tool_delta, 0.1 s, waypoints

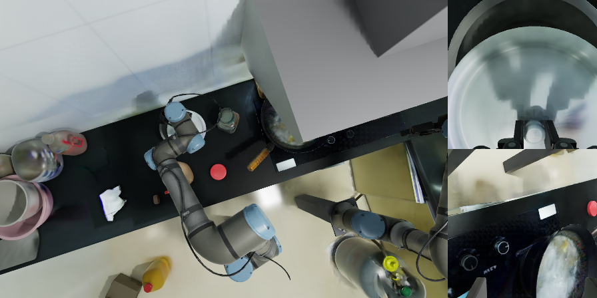R 713 975 147, -61 78 -17, -79 -62 -2, 88. L -186 1193 211, -3 100 -1, 38 2 92, 22. Camera 1330, 0 100 9, 100 0 0

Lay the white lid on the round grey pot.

R500501499500500500500 L523500504500500499479
